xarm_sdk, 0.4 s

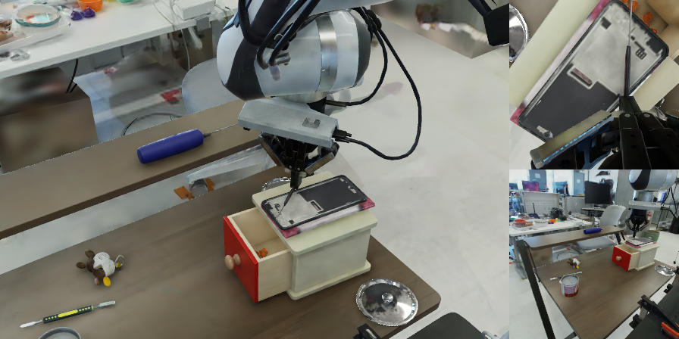R 620 -178 151, 0 0 -100, 80 60 0, 2. Camera 23 259 732, 68 -41 -60, -51 -86 0
arm.set_servo_cartesian([620.4, -177.8, 150.7, 179.8, 0.0, 127.2])
arm.set_gripper_position(23)

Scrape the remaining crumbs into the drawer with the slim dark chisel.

arm.set_servo_cartesian([593.4, -198.3, 156.9, 179.9, -0.2, 104.2])
arm.set_gripper_position(0)
